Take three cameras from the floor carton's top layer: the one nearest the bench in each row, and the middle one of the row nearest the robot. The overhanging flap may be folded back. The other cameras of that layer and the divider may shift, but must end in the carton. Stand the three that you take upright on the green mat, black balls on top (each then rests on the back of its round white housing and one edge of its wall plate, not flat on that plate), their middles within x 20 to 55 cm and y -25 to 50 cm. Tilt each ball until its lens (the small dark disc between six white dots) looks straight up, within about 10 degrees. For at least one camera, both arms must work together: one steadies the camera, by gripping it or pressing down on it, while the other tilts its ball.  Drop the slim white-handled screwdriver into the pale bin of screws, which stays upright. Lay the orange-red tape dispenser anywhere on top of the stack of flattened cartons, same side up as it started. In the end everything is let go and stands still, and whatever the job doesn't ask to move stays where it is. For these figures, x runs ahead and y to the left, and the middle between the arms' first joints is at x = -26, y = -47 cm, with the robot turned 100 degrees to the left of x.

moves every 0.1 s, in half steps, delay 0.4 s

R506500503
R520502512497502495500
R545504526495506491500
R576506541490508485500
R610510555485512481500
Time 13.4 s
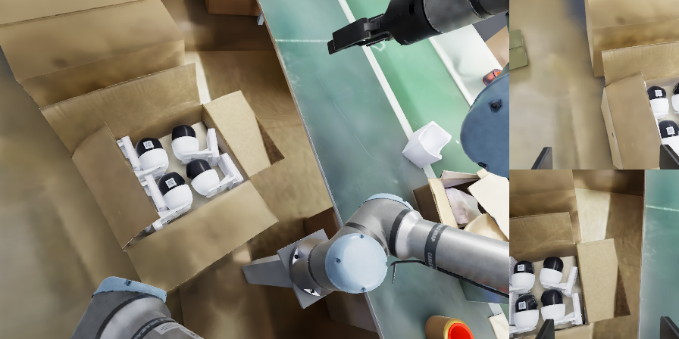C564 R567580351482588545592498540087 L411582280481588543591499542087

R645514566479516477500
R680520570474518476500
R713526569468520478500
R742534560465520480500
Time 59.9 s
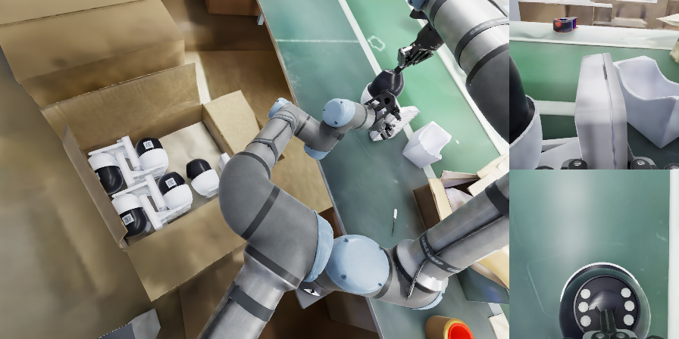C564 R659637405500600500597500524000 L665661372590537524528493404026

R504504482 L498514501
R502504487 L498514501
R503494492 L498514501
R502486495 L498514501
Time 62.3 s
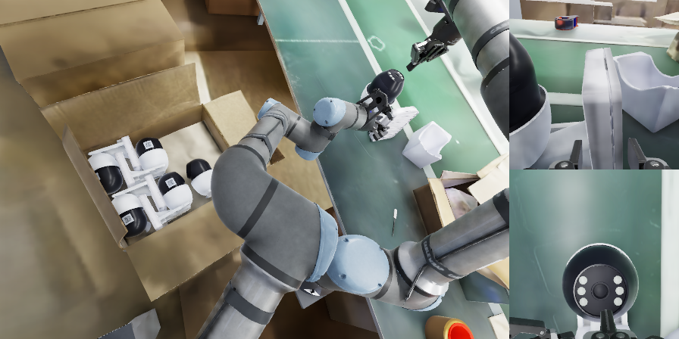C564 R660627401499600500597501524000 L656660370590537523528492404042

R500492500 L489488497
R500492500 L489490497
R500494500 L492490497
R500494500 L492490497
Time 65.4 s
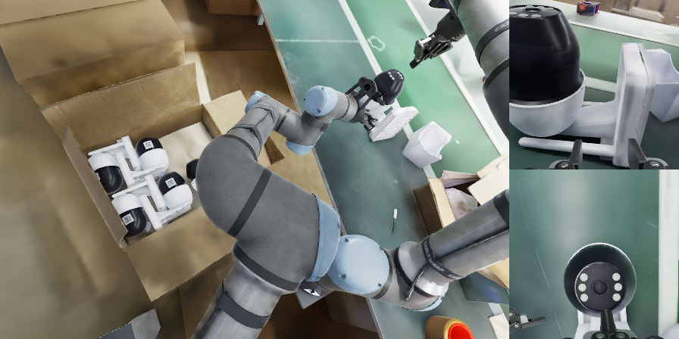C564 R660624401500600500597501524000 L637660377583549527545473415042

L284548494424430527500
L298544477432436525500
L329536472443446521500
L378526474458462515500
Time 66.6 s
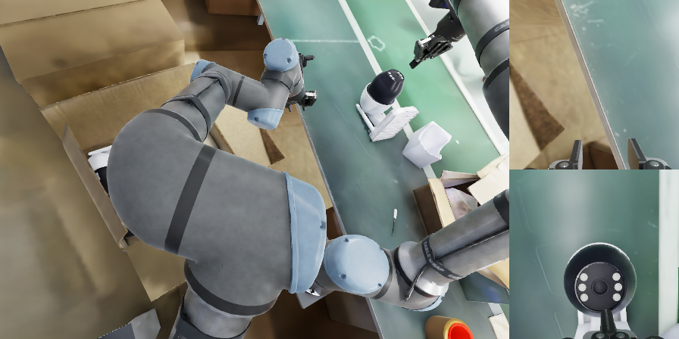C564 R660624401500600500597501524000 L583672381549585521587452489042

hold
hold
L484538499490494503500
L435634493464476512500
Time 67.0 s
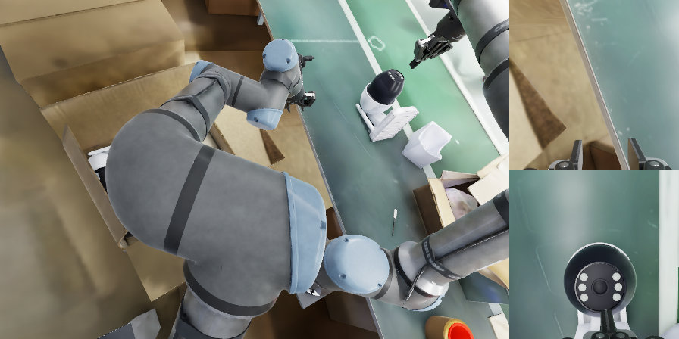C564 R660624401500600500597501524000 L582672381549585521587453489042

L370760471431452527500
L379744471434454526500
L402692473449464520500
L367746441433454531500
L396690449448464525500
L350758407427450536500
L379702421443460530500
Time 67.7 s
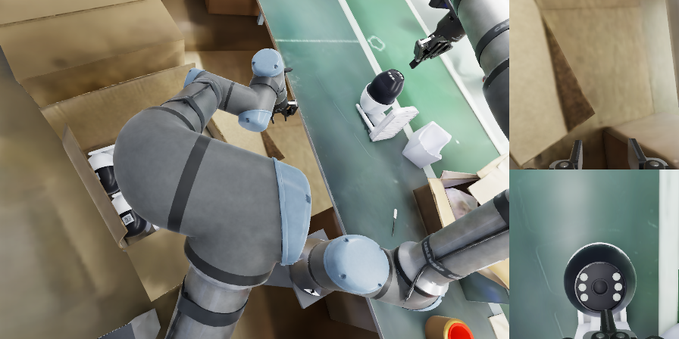C564 R660624401500600500597501524000 L568699378538593506591462517042

L361722395435454534500
L397662416450466526500
L408640420456470523500
L438594442470480516500
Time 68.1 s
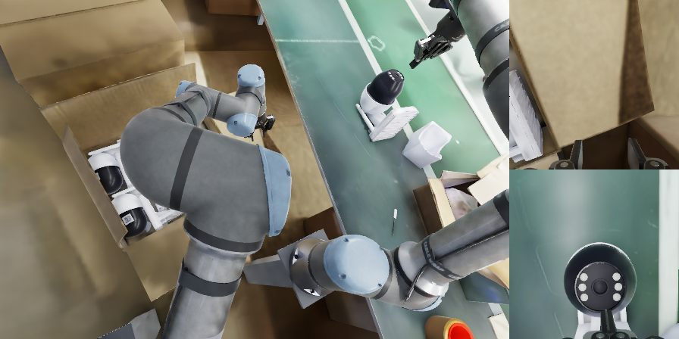C564 R660624401500600500597501524000 L553726370526596487589481540042

L460560462481488510500
L477534478489494506500
L489518488493498504500
L495510494
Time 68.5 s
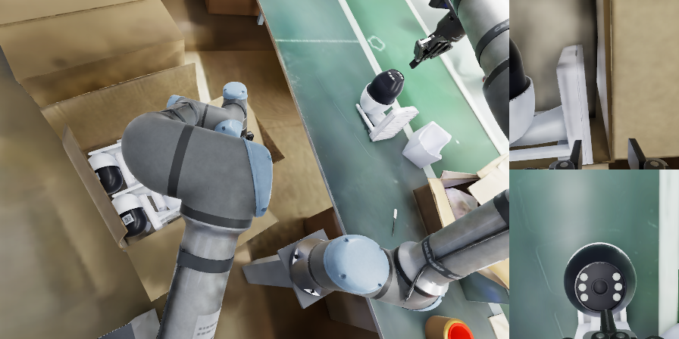C564 R660624401500600500597501524000 L542743361519594472584499554042

L498506496
L499504498
hold
hold
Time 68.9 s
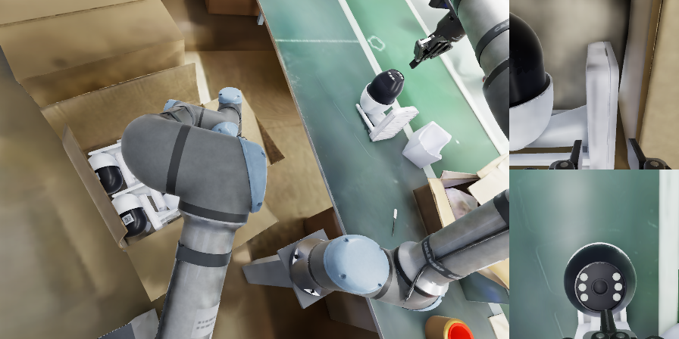C564 R660624401500600500597501524000 L540746359518593469583502555042

hold
hold
hold
L503512501504500498500
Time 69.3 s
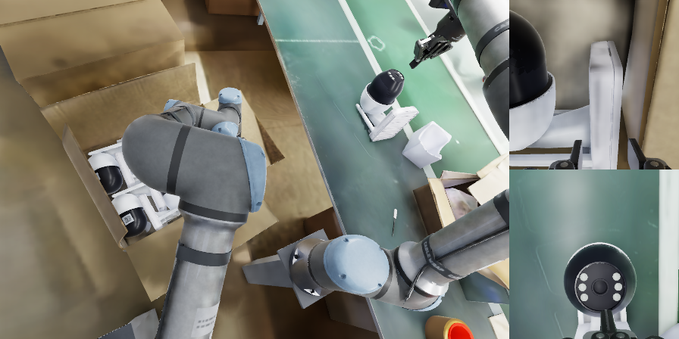C564 R660624401500600500597501524000 L540747359518593468583503555041

L503524501
L504528498503498496500
L503534496
L501536497
L499538498
L500540500
L501540502
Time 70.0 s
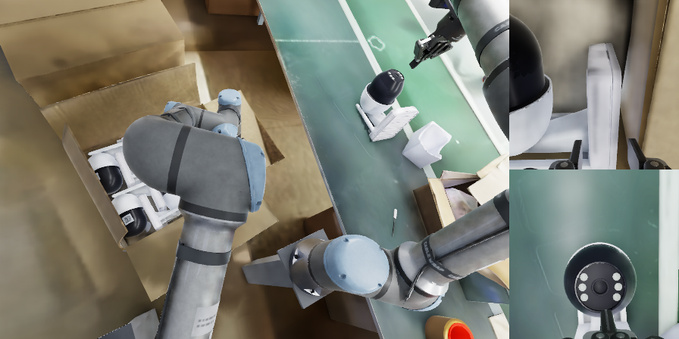C564 R660624401500600500597501524000 L540749359518593470583502555041

L501540502
L500540500
L500540500
L500538500
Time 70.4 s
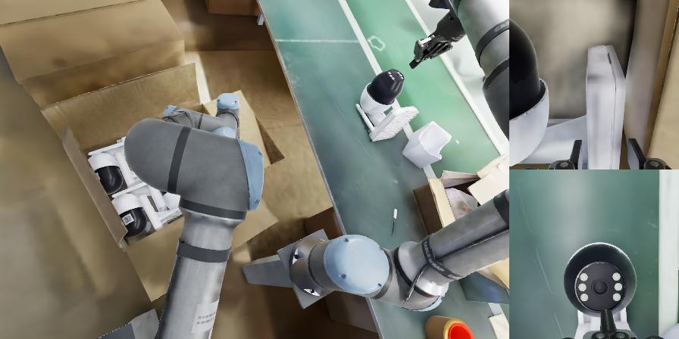C564 R660624401500600500597501524000 L540754359519593470583501556041

L500538500
L500530500
L500520500
L500512500
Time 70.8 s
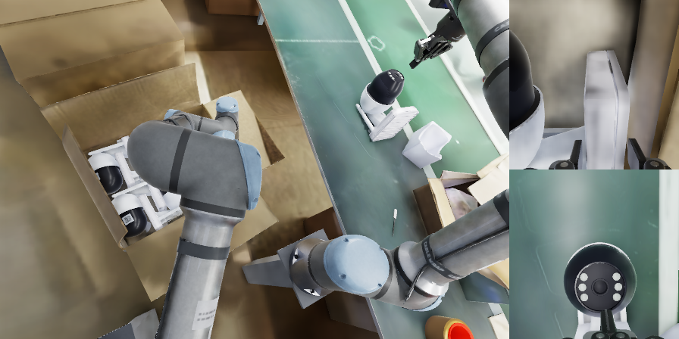C564 R660624401500600500597501524000 L540759359519593470583501556041

L500506500
L501502502502500499460
L501502502502500499460
L500500500502500499460
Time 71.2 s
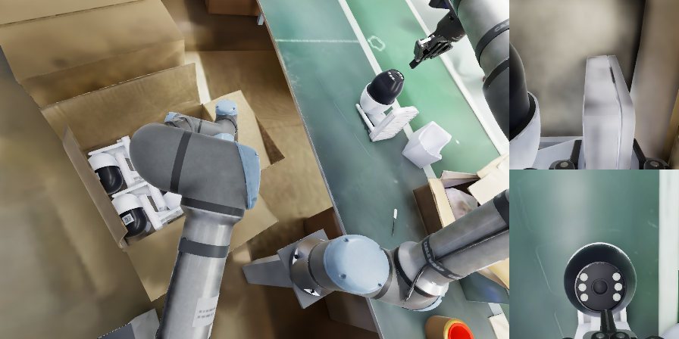C564 R660624401500600500597501524000 L540762359519593470583501556041

hold
L499500498500500500469
L500498500500500500475
L500498500500500500475
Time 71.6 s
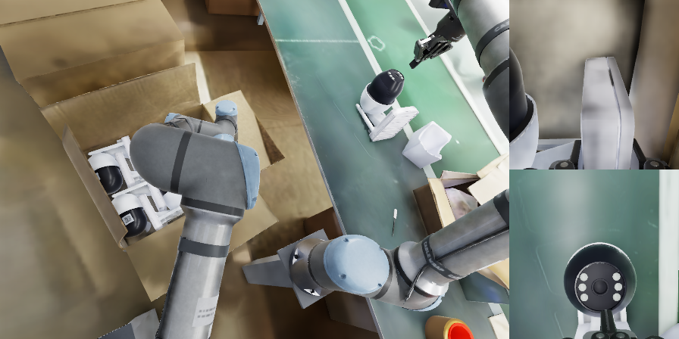C564 R660624401500600500597501524000 L540762359519593470583500556031

L500498500500500500475
hold
hold
hold
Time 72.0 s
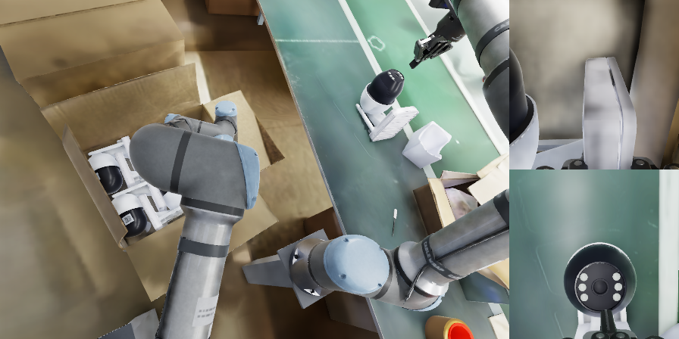C564 R660624401500600500597501524000 L540763359520594471583500556025

hold
L493494508
L486490516
L483488520
L483476520
L486468516
L490458512
L491450509
L497444508
L497444506
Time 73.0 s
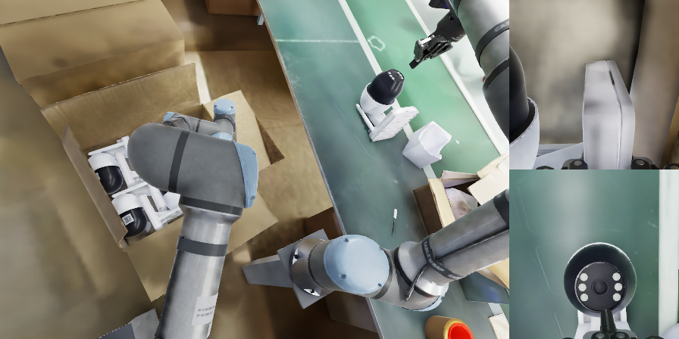C564 R660624401500600500597501524000 L539761360520593470583500556025

L499444507
L498444505
L498444505
L498442505
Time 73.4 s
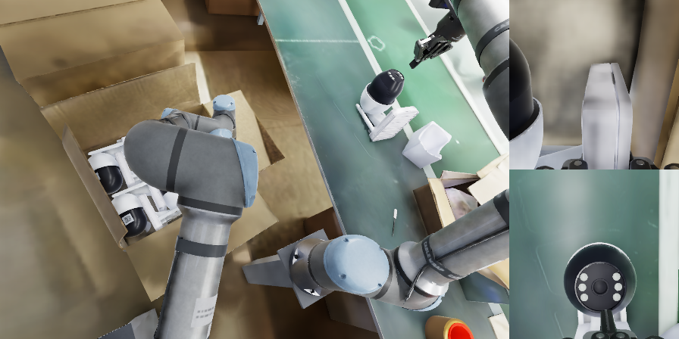C564 R660624401500600500597501524000 L538756361520593470583500556025

L498442505
L499444507
L497444508
L497444508
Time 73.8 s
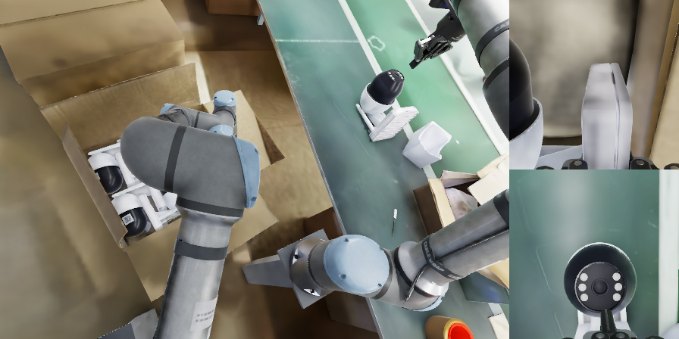C564 R660624401500600500597501524000 L538751361520593470583500556025

L497444506
L498442505
L498442505
L498444505
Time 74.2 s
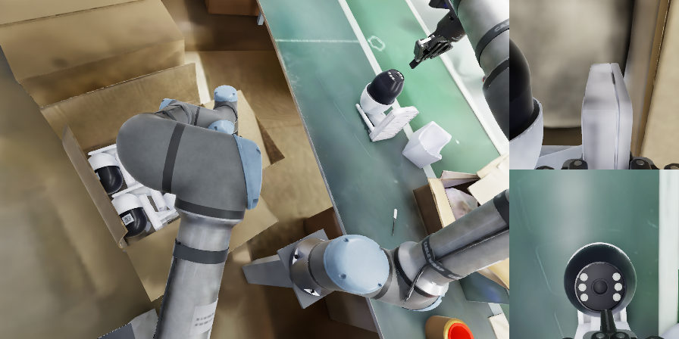C564 R660624401500600500597501524000 L538745361520593470583500556025

L498456505
L498468505
L498478505
L500486504
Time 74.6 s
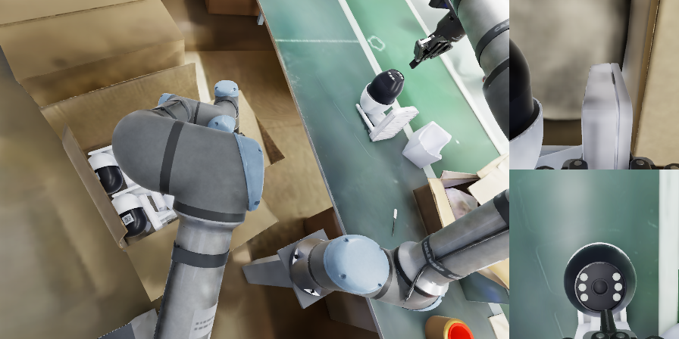C564 R660624401500600500597501524000 L537738361520593470583500556025

L500490504
L499494503
hold
hold
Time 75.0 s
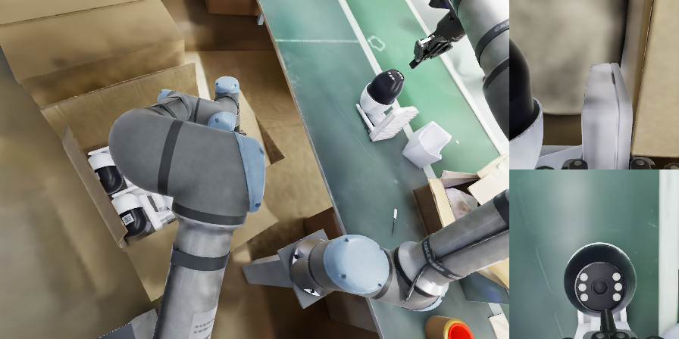C564 R660624401500600500597501524000 L537735362520593470583500556025

hold
hold
hold
L508486520507506496490
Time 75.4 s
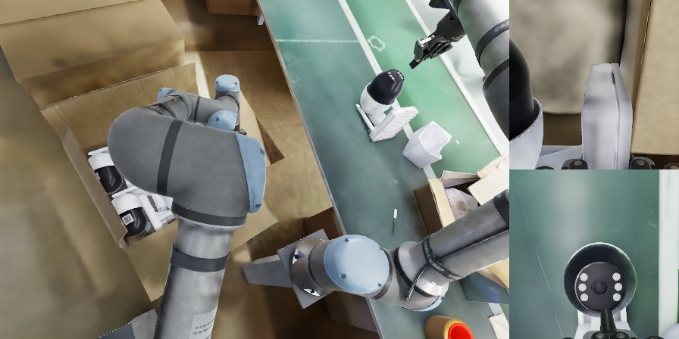C564 R660624401500600500597501524000 L537735362520594471583500556025

L535438574529516491490
L569358644560534484490
L567364636556532486490
L600280685583546481490
L579322641565536486490
L609236673591550484490
L587286631570538488490
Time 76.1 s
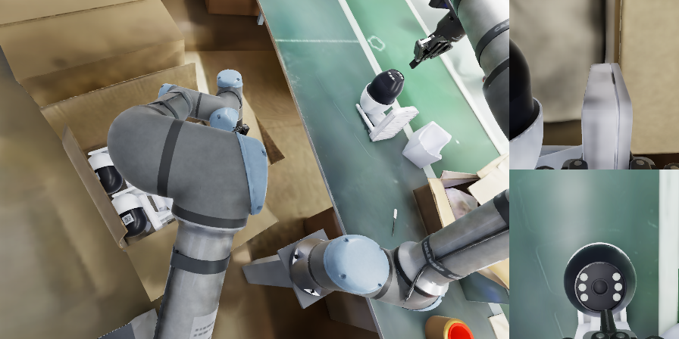C564 R660624401500600500597501524000 L542723375522596485588487546025

L611204647593550487490
L588264607572538491490
L565322576554528494490
L579270576565532495490
